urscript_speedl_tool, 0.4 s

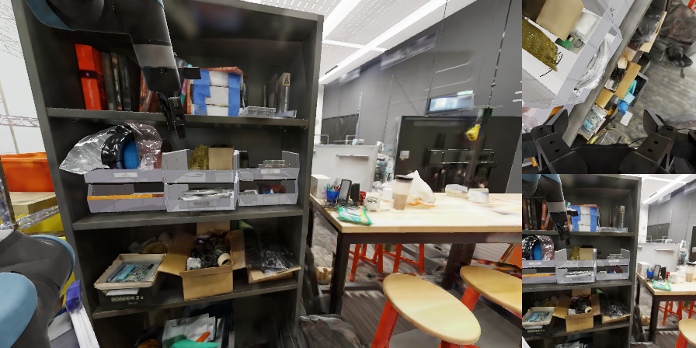R -238 -22 481, -1 93 38, 62 30 -72, 85. Camera 291, 0 20 98, 100 0 0

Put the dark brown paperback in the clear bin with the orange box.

speedl(in_tool([0.028, -0.159, -0.073, 0.36, 0.19, -0.43]), a=5)
rq_move(0)
